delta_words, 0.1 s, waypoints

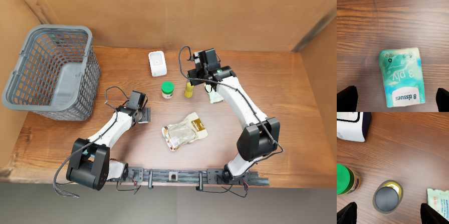R 132 738 481, -19 81 55, 94 0 33, 61. L -139 872 335, 0 93 38, 100 0 -1, 76. Camera 943, 1 93 37, 100 -1 0

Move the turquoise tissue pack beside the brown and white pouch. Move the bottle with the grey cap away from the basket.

R left 5 down 28 away 3 tipnear 2 cw 2 open 1 L right 4 down 9 away 2 ccw 4
